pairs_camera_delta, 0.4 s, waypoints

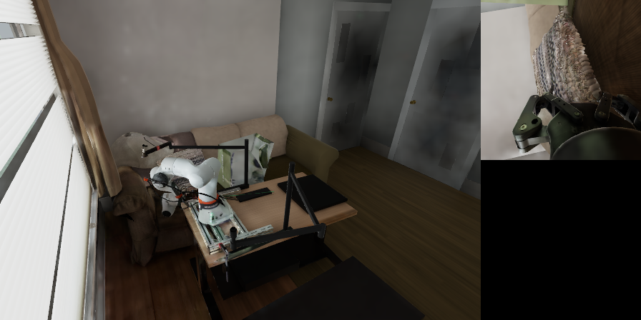R -555 280 2253, 2 -39 92, -16 91 39, 87. Camera 1362, 0 -89 -46

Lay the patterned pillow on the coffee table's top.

position x=-8 y=-16 z=+7 rotation rx=+2.8 ry=-0.8 rz=+0.2 grip=-62
